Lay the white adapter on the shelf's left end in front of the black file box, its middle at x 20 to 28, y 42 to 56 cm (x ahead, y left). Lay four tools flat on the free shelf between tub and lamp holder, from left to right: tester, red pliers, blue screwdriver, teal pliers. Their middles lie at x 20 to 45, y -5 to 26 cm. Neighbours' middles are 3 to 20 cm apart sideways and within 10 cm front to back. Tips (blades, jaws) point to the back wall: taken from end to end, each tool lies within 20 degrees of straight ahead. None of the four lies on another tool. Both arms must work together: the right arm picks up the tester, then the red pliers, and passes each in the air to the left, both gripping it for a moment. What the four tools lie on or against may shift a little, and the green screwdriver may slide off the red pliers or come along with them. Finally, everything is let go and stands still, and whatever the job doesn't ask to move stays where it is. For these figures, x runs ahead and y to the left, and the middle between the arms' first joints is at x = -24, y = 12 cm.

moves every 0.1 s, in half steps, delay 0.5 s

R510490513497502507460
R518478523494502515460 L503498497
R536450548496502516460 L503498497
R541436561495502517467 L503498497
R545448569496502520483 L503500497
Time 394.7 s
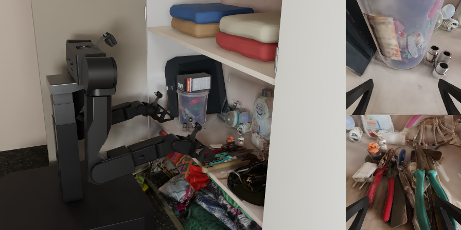C519 R541681654584538538541498409099e436675596 L497678758586536538540501408099e382675721

R544470564493504521500
R530494543496502516500
R523514538496500514500
R520524530493502517500e547488518
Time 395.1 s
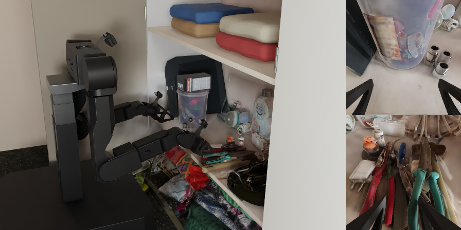C519 R543681656579552533539498408048e441676600 L497678758586536538540501408099e382675721

R521524537493502517500e549486518
R524506536496498509500
R516508518497500507500
R510514513497500507500
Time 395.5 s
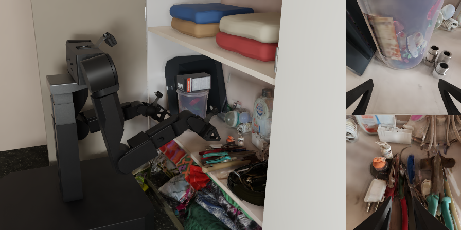C519 R551672667572563528537499407030e458674614 L497678758586536538540501408099e382675721

R508512517497500507500
R511508520497500507500e528490505
R512504518e530488502
R512506518498498506500
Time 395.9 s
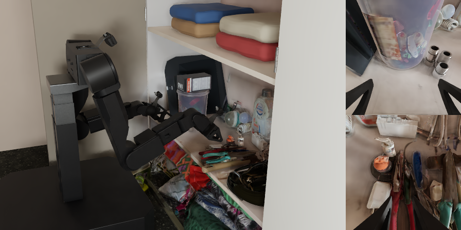C519 R554676672566571525536500407030e464672617 L497678758586536538540501408099e382675721

R515512506497500507500
R513506505
R507504503
R504504502
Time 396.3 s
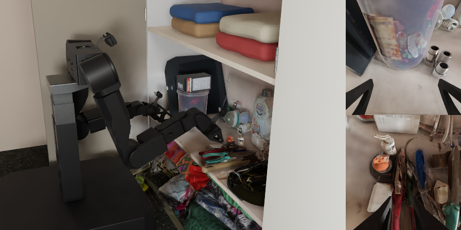C519 R555677674563574523534500406030e467671619 L497678758586536538540501408099e382675721

R504502502
hold
hold
hold
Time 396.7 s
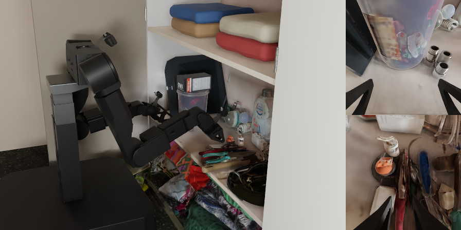C519 R557678677561576523535500406030e470670620 L497678758586536538540501408099e382675721

hold
hold
hold
hold
hold
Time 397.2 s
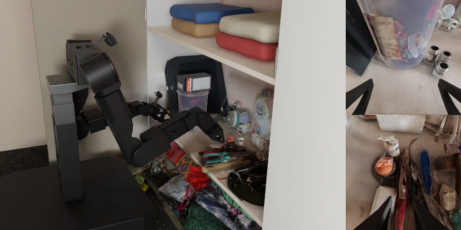C519 R557679677561576523535500406030e470670620 L497678758586536538540501408099e382675721

hold
R506508502
R511516505
R513524505
R512526503
R510522502
R508516501e515494491
R507512503e515494489
R509512499
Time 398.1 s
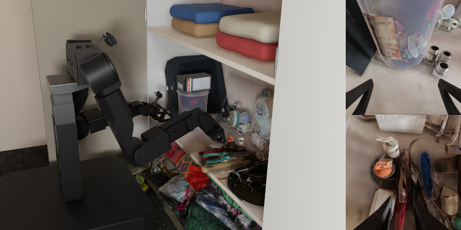C519 R558680677561576523535500406030e471669620 L497678758586536538540501408099e382675721

R504510502
R503512503
R505510504
R503508503
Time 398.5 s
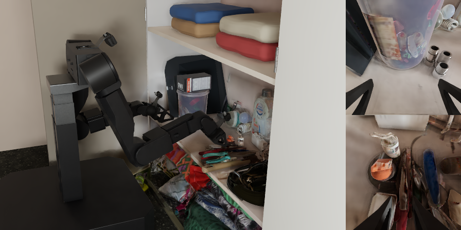C519 R561684678560576523535501406030e473669620 L497678758586536538540501408099e382675721

hold
hold
hold
hold
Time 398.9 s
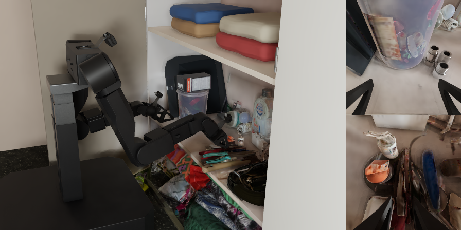C519 R562686678561576523535500406030e474668619 L497678758586536538540501408099e382675721

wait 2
R499498502500500500469 L500498500500500500460
R500498500500500500469 L500500500500500500460
R500498500500500500484 L500500500500500500463
R500498500500500500488 L500500500500500500483
R500498500500500500488
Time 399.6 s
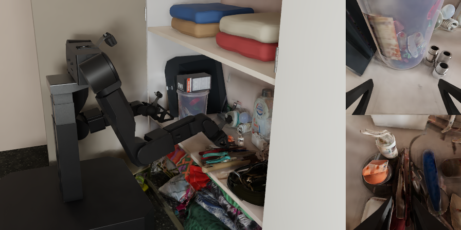C519 R562687678560576523535500406030e474668619 L497678758586536538540501408099e382675721

R500500500500500500488
hold
hold
hold
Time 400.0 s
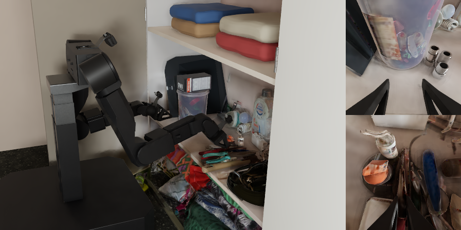C519 R562687678560576523535500406012e475668619 L497678758586536538540501408047e382675721

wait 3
R498484499 L505496489492502499500
R498470499 L508490477482504497500
R494456500504500500490 L514478462472506495500
R493444501511500500490 L520464454469508491500
R488444502523500503490 L524454458470508489500
R487448501529500504490 L525454463468506489500
R481458499532502507490 L525454463468506489500
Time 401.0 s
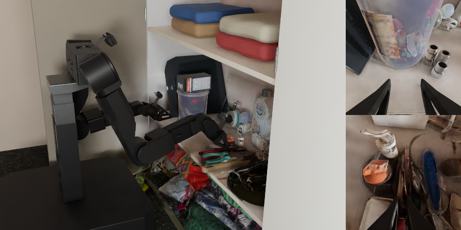C519 R562687678560577522535500406012e475668619 L497678758586537536539500408046e382675721

R476466501535500510490e484508487 L522458459467506490500
R471474501534500512490e480510485 L523456462468506489500e525502493
R471480492529500512490 L523456462466506488500e524502499
R476478485532502511490 L523460456469508491500
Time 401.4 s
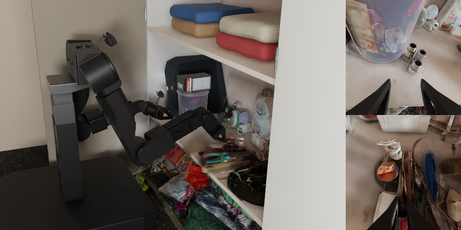C519 R560678679556577530535511407012e475668619 L500676747588543519532474409046e385676717

R474476489532504511490 L525460452469510491500
R470482500533502514490 L532460450465510490500e533502494
R469484513536500513490e476510490 L534464460467508490500e532500507
R470490515533500514490e478508486 L541470461472510490500
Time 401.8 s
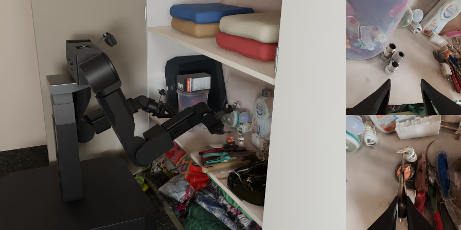C519 R556670682549572550535537414012e473669619 L503671738591541504527449418046e390677713

R471496512526500511490 L543480464468510493500
R473494512529502512490 L547490461465508496500e542498505
R471494518533500514490e468512504 L547494466465508496500e538496514
R468494524535500515490e470510500 L543496464468512498500
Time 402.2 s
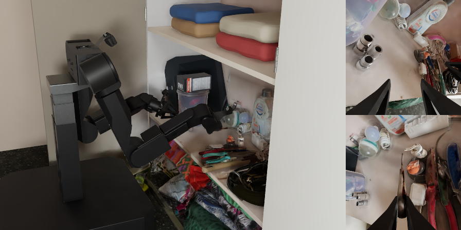C519 R552665682542561567529561426012e469671619 L508666729593536488519428434046e395677710

R470500515529500514490 L546498468468510498500
R469498517531500513490 L548492464465508496500e540494504
R471494522535502515490 L547492466462508497500e536494513
R471500522532500516490e466508503 L545498467470510498500
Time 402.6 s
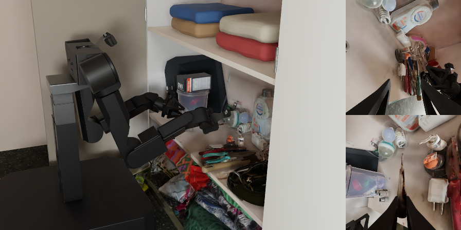C519 R548662686537547580524579443012e465672620 L515661721593525474510412453046e402677710

R472502521532500516490e471508492 L546498468470510498500
R470516515525498517490 L545498465471508496500e535492509
R471516516527498518490 L546496474477504497500e532492522
R474512520526500515490e472506499 L538508477495506502500
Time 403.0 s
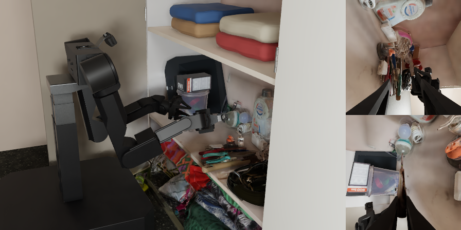C519 R543659691532529590516592464012e460673622 L523658713592512463504403477046e409676710

R480512517520500515490e483506484 L536506481
R481524505503498508490 L526502485
R491522496 L524500484e517492537
R493520495e504502465 L522500483e514492543
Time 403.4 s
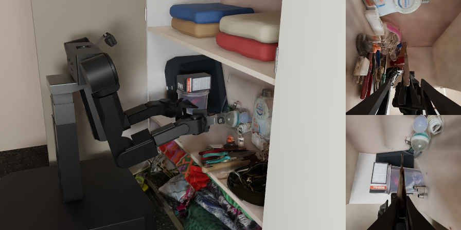C519 R539655695530509595508599488012e455674624 L531656707590500457499400498046e415675710

R493518495e510502456 L518506488506504502500
R492524492493496501490 L519506497
R495514496 L512504497e510492528
R500504500 L515500495e513490536
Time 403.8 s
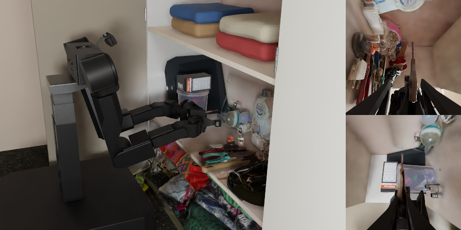C519 R536654699529498596502600501012e452675624 L537657705590499456500400502046e419674713

Re513498469 L514502493506504500500
Re516498463 L519502497
R496508498 L514502493
L509502495e509494519
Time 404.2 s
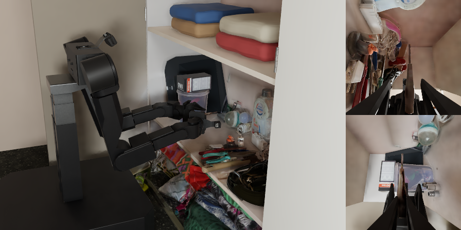C519 R536656698529500596502600500012e454675619 L539657702590499456500400502046e421673718

L506500496e505494519
L503502499
L504502506
L505502504
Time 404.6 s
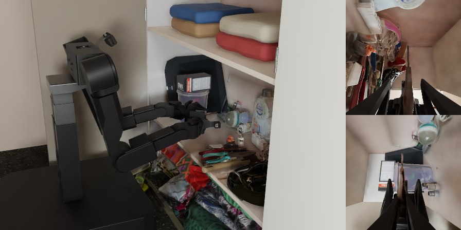C519 R535656698529500596501600500012e455675617 L541657702589500455500400501046e422672721

L505500504
hold
hold
hold
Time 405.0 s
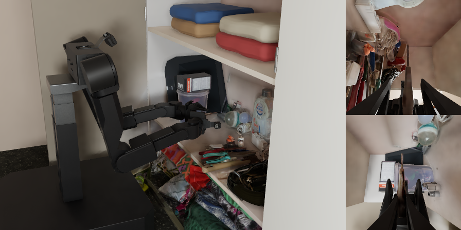C519 R536656698529499596501600500012e455675616 L542657700589499455500400502046e423672723

hold
hold
hold
L500500500500500500460
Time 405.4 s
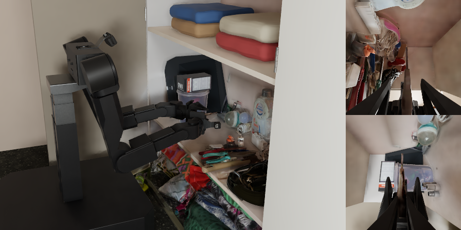C519 R536656698529500596501600500012e456675616 L542657701589500455500400501046e424671723

L500500500500500500460
L500500500500500500470
L500502500500500500491
L500500500500500500491
L500502500500500500491
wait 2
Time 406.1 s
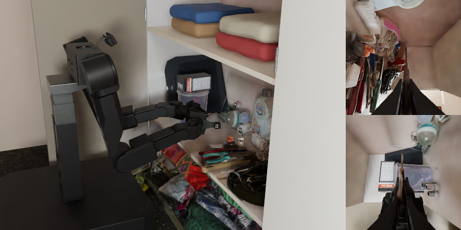C519 R536657698529500596501600500012e456675616 L542657701589499455500400501010e424671723

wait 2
R500498500500500500520
R500498500500500500520
R500498500501500498516
L498496499
L498494499
L498494499
L498496499
hold
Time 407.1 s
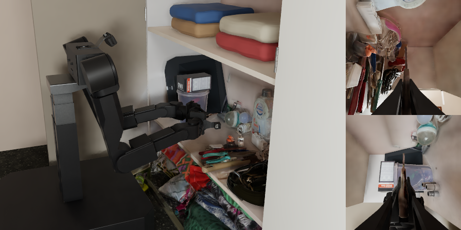C519 R536657698529500596501600500030e456675615 L543657701589500455500400501010e424671723

hold
R495500485
R491500470
R488502456494502498500 L493504506509500504491
R491496449492504494500 L486510512518500508491e491494542
R496494457482504486500e500496450 L476506520528502510491e487490557
R500500465475506483500e510494450 L473504523534504512491
R500504474467504480500 L476490525534504508491
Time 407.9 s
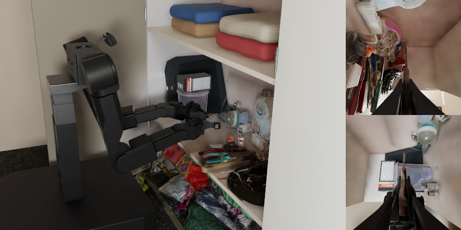C519 R535657697528500596500600500030e455675614 L543658701589500455501400501010e423671724

R498504480467502480500 L477488518534506508491
R499502482469502480500 L475494522535504510491
R501502481467504480500 L476496520535504510491
R499500482470504479500 L475494518535506509491
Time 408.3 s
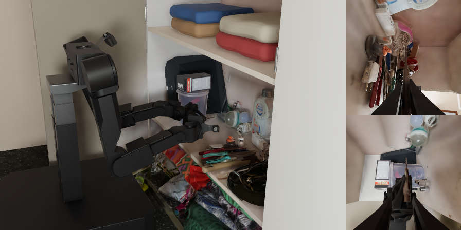C519 R534659690530506595502600494030e453675608 L540663704589513456509401489010e421671730

R498498484470502479500 L477496518535506510491
R498504484467502480500 L476498520535504510491
R499504487469502480500 L477498518535504510491
R502502490469502480500 L476500516534506512491
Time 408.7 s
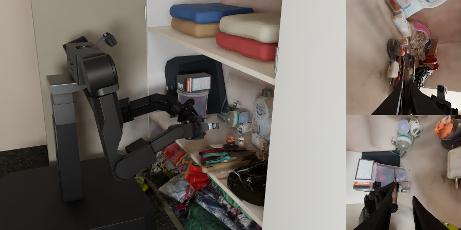C519 R535663684535525590512594469030e457673599 L534667709585534461520409464010e420668739

R503502493470502479500 L480502517534506512491
R502502494470502479500e519492495 L485506520534506512491
R504500495470502479500 L489510521534506512491e523470527
R504496500472502479500 L492516523534504512491e527470522
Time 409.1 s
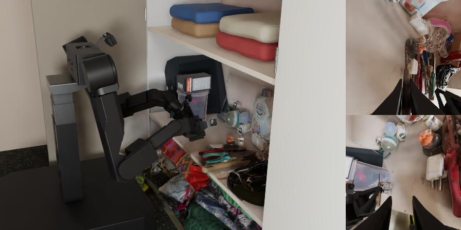C519 R535668680543543579522580444030e460671593 L528671716579555472530426440010e421662750

R508496497470502479500 L495524522531502513491
R507496499471500481500 L497526527534504517491
R508500497471500481500 L497532533535502519491
R509504495470502479500 L498532536537500516491
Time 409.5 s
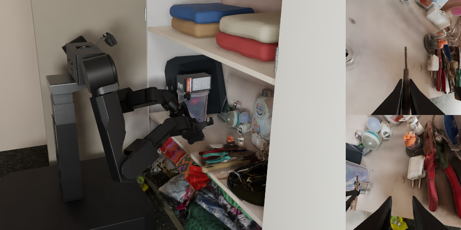C519 R535674676551556565528561426030e463669590 L523674721571569486535448422010e424656758

R509510493469504480500 L497534533534500517491
R506508500482500490500 L499524523521500513491
R510506498481500490500 L504520521515500506491
R515506491476504485500 L503522523515498506491
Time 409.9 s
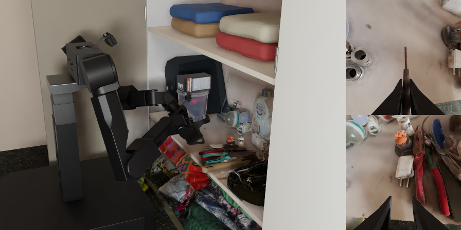C519 R535677674559563550532539414030e467668590 L521678725564577502537471412010e430650762

R512504498483502489500 L501522518512498507491
R511502500486502492500 L505514513507498503491
R512496498487502490500 L508510508
R513496501491502492500 L506516507
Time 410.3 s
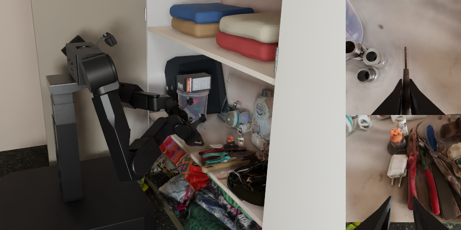C519 R535680672566565538533520408030e470666590 L520684728557580516537492408010e436645764

R511496500492502492500 L505518504
R512492503496500494500 L503518503
R511488505 L504520502
R512488503 L502520496
